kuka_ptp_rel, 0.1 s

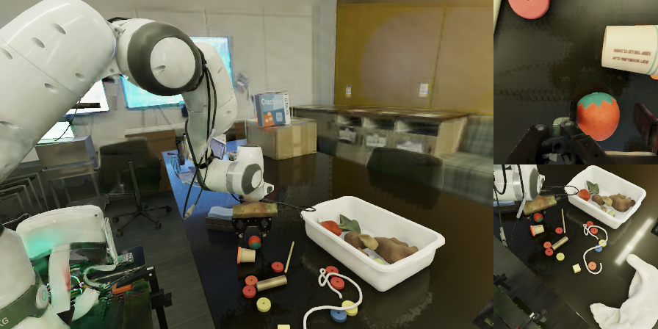R joints 4 50 19 -108 -29 152 -24, 543 254 37, -2 1 -100, -92 39 2, 60. Camera 261 -432 555, 36 88 -30, 92 -40 -7

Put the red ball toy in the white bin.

PTP_REL {A1 0.17, A2 -0.06, A3 -0.17, A4 -0.04, A5 0.00, A6 0.16, A7 0.19}
